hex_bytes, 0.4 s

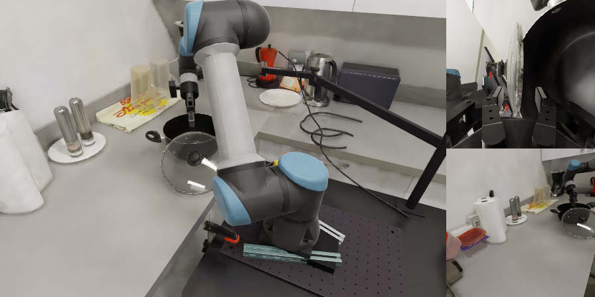R -123 522 926, 11 58 -81, -8 82 57, 44. Camera 675, 0 58 82, 100 0 0

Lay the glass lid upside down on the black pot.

8037FC7F88088028077AC
